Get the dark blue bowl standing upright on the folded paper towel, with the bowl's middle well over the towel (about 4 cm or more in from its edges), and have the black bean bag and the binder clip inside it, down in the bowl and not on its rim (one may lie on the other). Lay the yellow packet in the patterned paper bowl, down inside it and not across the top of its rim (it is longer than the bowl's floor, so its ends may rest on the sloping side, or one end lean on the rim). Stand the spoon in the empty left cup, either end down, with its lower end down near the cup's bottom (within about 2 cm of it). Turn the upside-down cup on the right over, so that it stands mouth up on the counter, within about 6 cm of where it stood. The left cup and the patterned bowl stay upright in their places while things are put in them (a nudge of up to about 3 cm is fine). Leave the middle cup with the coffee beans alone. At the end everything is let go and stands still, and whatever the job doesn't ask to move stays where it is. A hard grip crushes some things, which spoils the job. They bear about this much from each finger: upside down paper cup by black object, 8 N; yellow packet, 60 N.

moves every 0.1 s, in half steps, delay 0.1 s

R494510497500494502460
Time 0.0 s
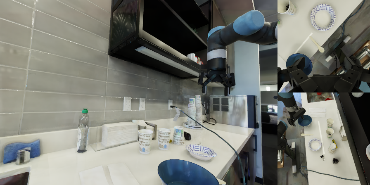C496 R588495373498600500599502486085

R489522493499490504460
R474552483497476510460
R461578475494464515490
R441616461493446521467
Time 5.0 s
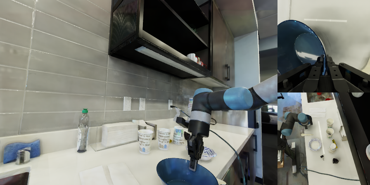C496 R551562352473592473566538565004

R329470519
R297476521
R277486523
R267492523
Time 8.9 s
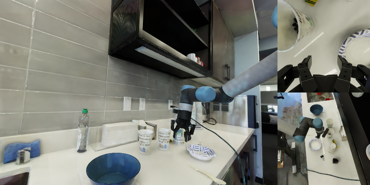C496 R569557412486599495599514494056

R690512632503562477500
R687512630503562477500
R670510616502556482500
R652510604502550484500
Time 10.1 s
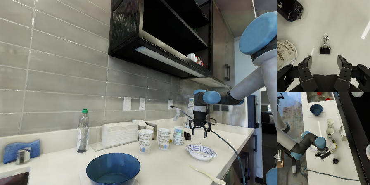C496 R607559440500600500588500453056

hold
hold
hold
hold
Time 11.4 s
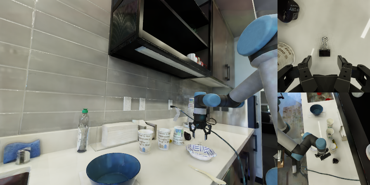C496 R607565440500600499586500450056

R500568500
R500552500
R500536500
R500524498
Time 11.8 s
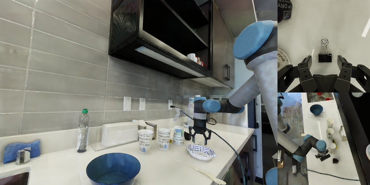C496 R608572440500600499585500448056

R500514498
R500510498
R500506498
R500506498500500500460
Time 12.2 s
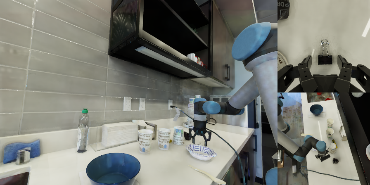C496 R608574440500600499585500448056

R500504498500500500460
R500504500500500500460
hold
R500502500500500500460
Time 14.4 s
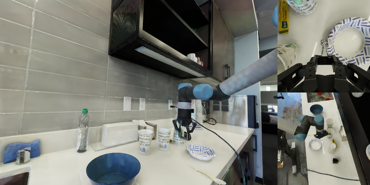C496 R564554408500600499585499447029

R306470353
R306472353
R306472353
R307474355
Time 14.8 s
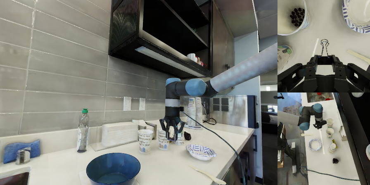C496 R541551391500600500585500447029

R305474355
R304480353
R304486353
R306496353
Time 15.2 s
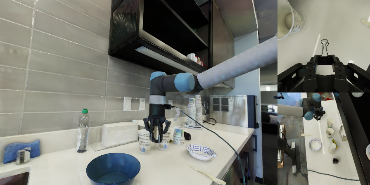C496 R517548374500600500585500447029

R306506353
R318524361
R327538368
R353562389
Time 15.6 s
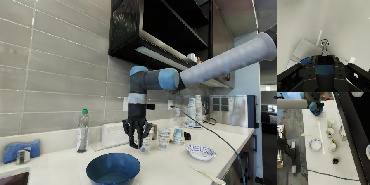C496 R495550357500600500585500447029

R378580406
R411594432
R440602453
R464596472
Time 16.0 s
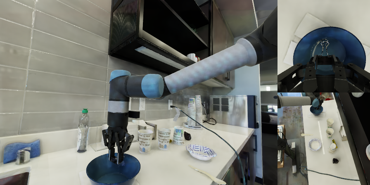C496 R481560347501600500585499447029

R480586482
R489566489
R495546493
R497528494500500500514
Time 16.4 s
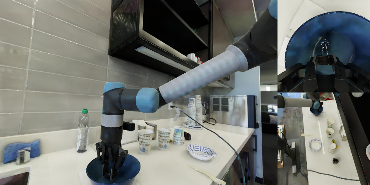C496 R479570346500600500585500447029

R498516496500500500510
R498508496500500500510
R498504498500500500510
R500502498500500500510
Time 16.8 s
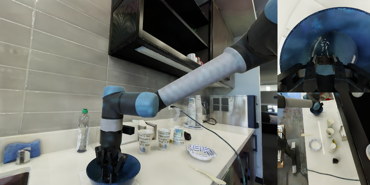C496 R479572345500600500585500447041

R500500498
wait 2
R500486498
R500476498
R507450507
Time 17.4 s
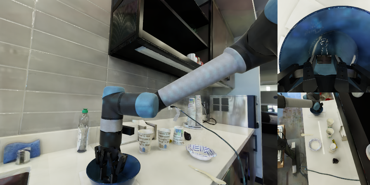C496 R479572345500600500585499447039

R512426515
R533402538500496500500
R552384560
R582382593500494502500
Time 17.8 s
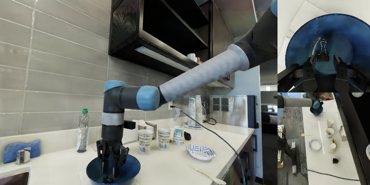C496 R481564347501600499585499448039

R607384618500492502500
R631396643500492502500
R648408657500490502500
R660424668500490502540
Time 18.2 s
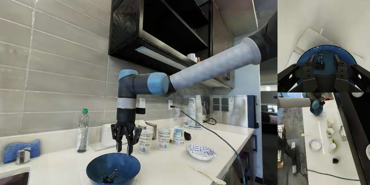C496 R494551362501600499587499450039

R666436673500490500540
R671448676500490500540
R673458678500490500540
R673464680500490500539
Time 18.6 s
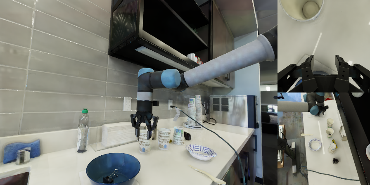C496 R513545383500600499589499454060

R675468680502488500525
R676470682502488500511
R678470682502488500505
R678470682500490500500
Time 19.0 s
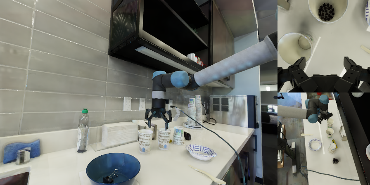C496 R534542405501600499591499459085

R678468682500490502500
R676468682500490502500
R676472682500490500500
R673484680500488500500
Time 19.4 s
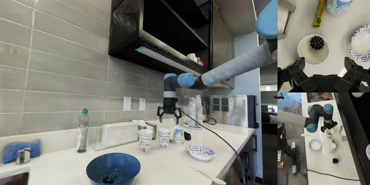C496 R554538427500600500593500462085

R673494678500488500500
R671518676500488500500
R668536673500488500500
R662562667500490500500
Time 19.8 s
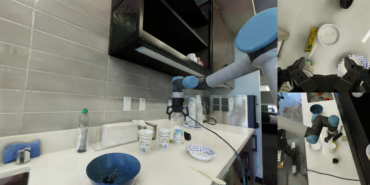C496 R574539448500600499594500467085

R657580662502490500500
R639584644502492500500
R625582628502492500500
R597566601502494500500
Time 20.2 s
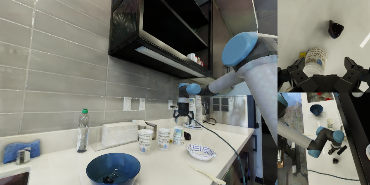C496 R592548466500600500596500471085

R576552577
R551534550
R532518532
R520508518
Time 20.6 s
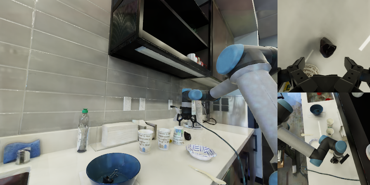C496 R600554474500600500596500473085

R511502511
R509500507
R507498505
R504498503
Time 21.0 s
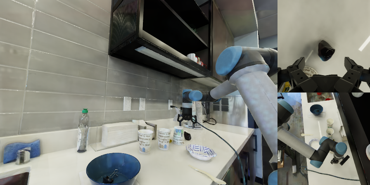C496 R601555475500600500596500473085

R502498504
hold
hold
hold
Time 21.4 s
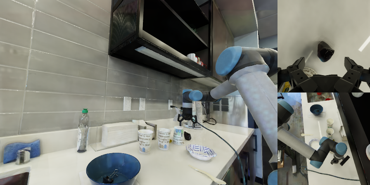C496 R601555476500600500596500473085

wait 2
R500508498
R500514496
R500532496
R500550496
R500568496
R500582496
R500584496
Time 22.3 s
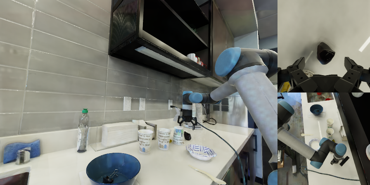C496 R601561476500600501596500473085

R500582496
R500566496
R500550496
R500534496
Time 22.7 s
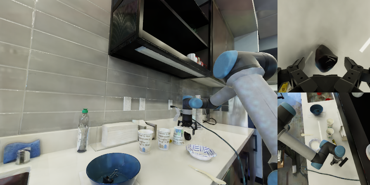C496 R601569476500600501596500473085

R500522496
R500514496498498500460
R500510496498498500460
R500506496498498500460
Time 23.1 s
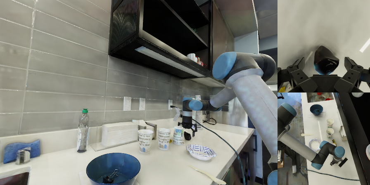C496 R601572476500600500596500473085

R500506496
R500504498498500500460
R500502498500500500460
R500500498500500500460
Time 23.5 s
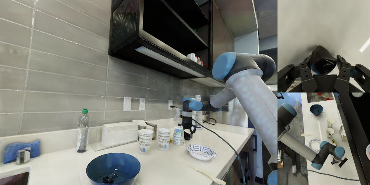C496 R601572476500600500596500474050

R500500498500500500460
R500500498500500500460
R500500500500500500460
hold
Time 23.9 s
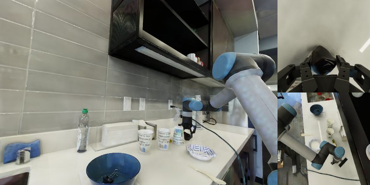C496 R601572475500600500596500474049

R500490500
R500480500
R500452500
R500422500500496500490
R498378500500492500490
R498342498502488500490
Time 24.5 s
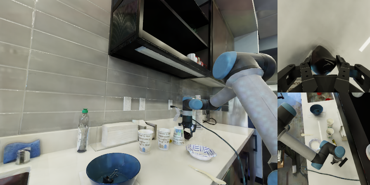C496 R601568475500600499597499474049

R484328482502484500490
R470322465502480500490
R442346435504478500490
R420370409504476500490
